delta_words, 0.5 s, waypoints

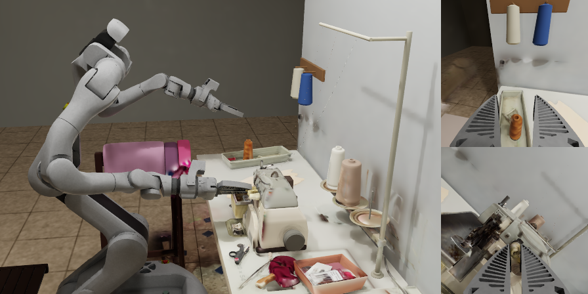R 93 722 1550, 99 10 14, 17 -71 -69, 20. L 80 632 2213, 86 43 27, 31 -1 -95, 73. Camera 904, 0 34 94, 100 0 0

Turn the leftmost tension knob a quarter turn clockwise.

R left 8 up 2 near 3 tipaway 0 open 13 L right 0 open 2
